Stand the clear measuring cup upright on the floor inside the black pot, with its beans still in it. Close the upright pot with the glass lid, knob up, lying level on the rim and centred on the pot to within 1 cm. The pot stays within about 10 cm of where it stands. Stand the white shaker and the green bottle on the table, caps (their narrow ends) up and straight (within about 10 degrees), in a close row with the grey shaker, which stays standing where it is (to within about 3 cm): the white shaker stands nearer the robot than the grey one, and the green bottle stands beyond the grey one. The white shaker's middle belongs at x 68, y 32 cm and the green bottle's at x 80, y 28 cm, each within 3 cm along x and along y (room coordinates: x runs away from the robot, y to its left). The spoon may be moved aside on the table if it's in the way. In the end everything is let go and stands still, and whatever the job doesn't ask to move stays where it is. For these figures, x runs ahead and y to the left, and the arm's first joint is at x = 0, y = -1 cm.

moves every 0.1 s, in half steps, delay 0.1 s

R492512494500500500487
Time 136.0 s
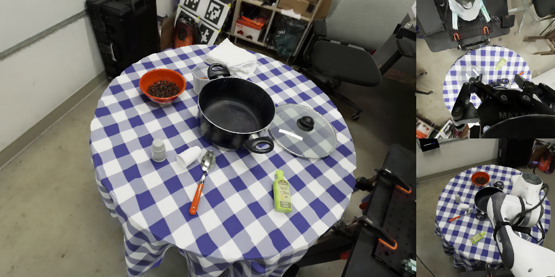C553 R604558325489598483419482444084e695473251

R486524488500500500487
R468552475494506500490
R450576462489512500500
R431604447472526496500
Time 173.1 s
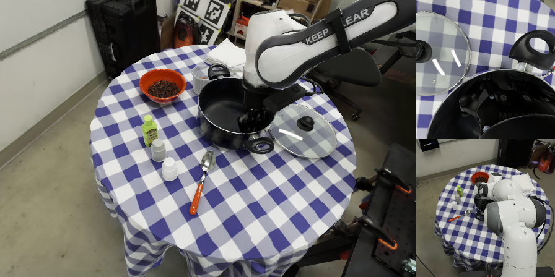C553 R551634351514593467422489438038e619500316

R516496465
R516498465
R515498466
R515498464
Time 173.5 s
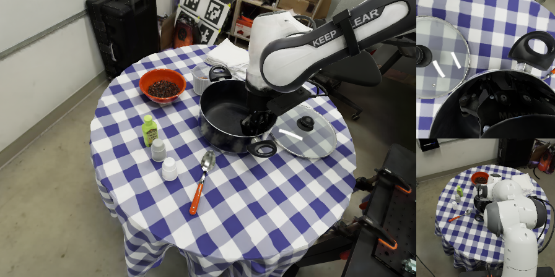C553 R552634349514594468423490438038e621498315

R514500468
R512500466
R512500466
R511500471
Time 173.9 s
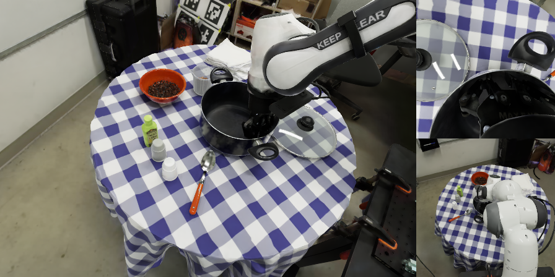C553 R553633346514594468423490437038e621496314

R509500475
R508500479
R506500480
R506500483
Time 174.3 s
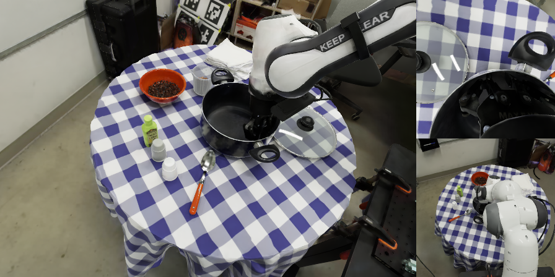C553 R554633345513594468422490438038e622495313

R506500489
R504500496
hold
R501500504
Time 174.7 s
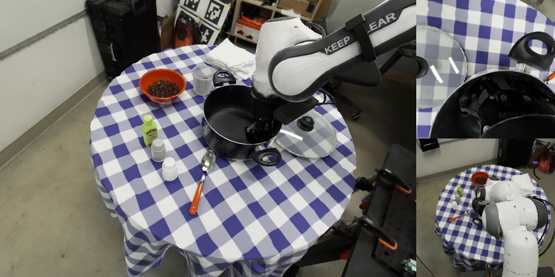C553 R555633342512594468422489439038e622494312

R500500506
R500502506
R498500504
R497500506
R497500506
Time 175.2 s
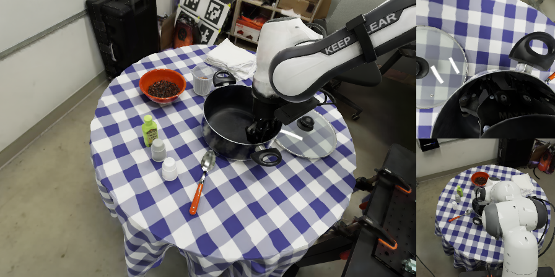C553 R555633343512594468422489439038e622494312

R496500504
R496500504
R496500504
R496500504
R493488510500500500518
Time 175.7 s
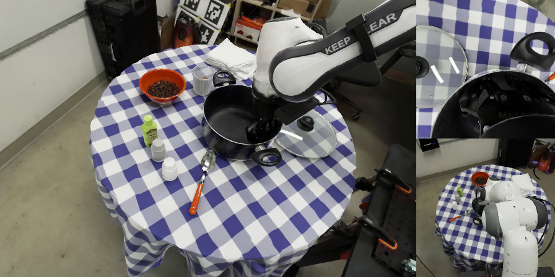C553 R555633343512594468422489438038e622494312

R490476518501500501518
R481452538506496506515
R473430553510490507506
R453416581522480515500
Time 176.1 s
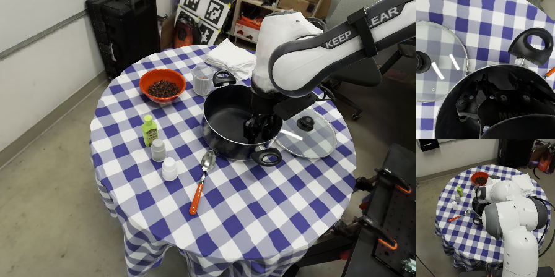C553 R552630346510595470423488438056e623493311

R437412602533472521500
R421424620545464524500
R406440631552460525500
R398454633555460523500
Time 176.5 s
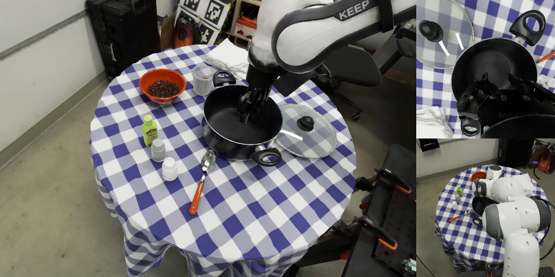C553 R542617361501599486433490427057e624490310

R391464635553460521500
R385472637541470514500
R379480643530478508500
R379492643517488503500
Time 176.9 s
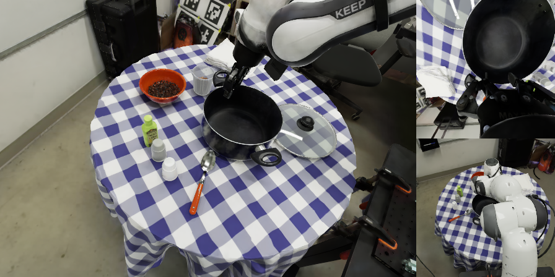C553 R528608379490599509447502415057e622493310

R383502641510492499500
R401528622504496496500
R415548608
R441560581
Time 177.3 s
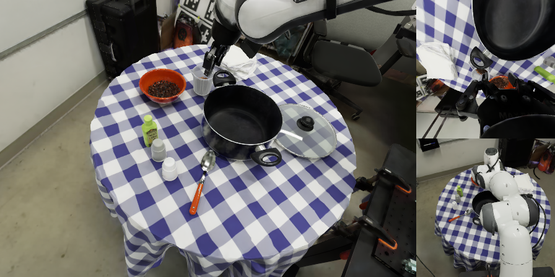C553 R513605395488598513451506413057e614507316

R460562560
R479546542
R489528529
R498514524
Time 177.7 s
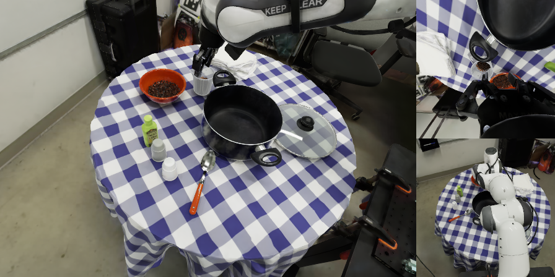C553 R507612401488598514451506413057e609522321

R502508520
R505508517
R504508516
R503506511
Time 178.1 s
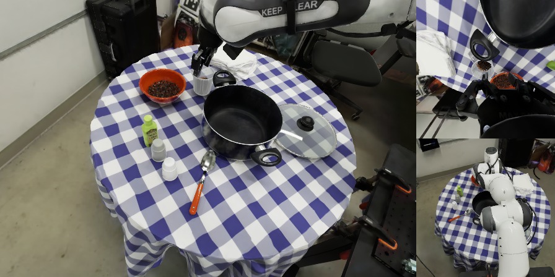C553 R506612402488598514451506413057e608525321

R500504506
hold
R497498497
R499496496
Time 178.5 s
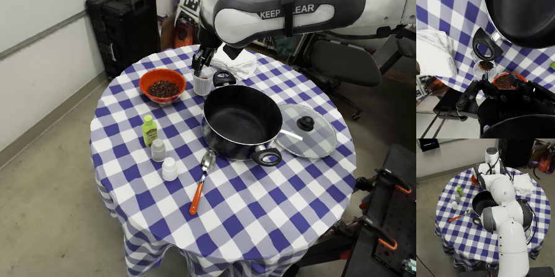C553 R507613404489598514451507413057e608527322

hold
hold
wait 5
R500510500500500500495
R499518501500498500495
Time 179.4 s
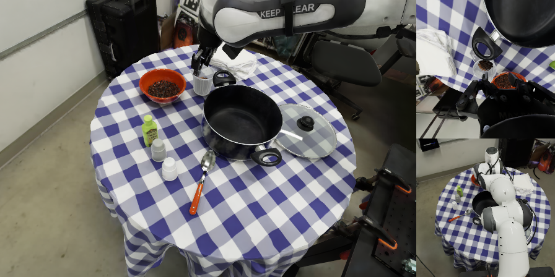C553 R506613404489598514451507413056e608527322

R496536504
R494548506
R493552510
R487548512
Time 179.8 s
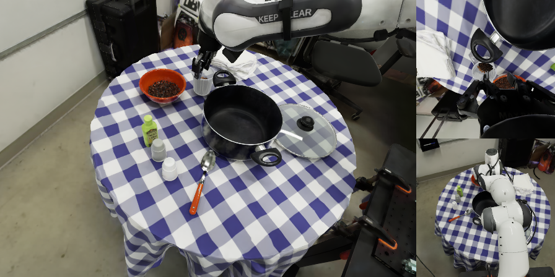C553 R507617403490599513451506413051e608529323

R484540515
R483532517504496504500
R483526517504496504500
R481522515504496504500
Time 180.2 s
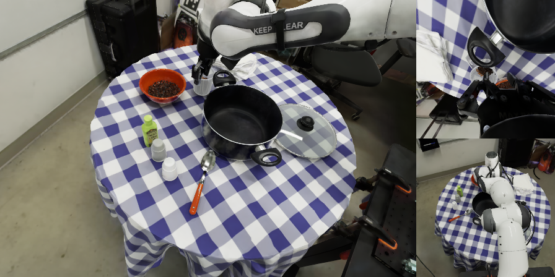C553 R507622404491599513451506413051e607533323

R483522514504496504500
R483522514504496504500
R484520512504496504500
R486514511504496504500
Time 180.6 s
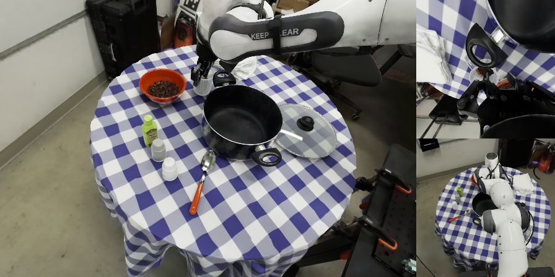C553 R507625404490599513451507413051e607536324

R487510510503496503500
R487506510503496503500
R487504510
R488506508
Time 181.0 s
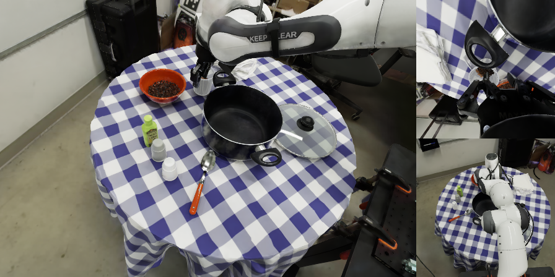C553 R506626405490599513451507413051e606538324

R491506505
R494504503
hold
hold
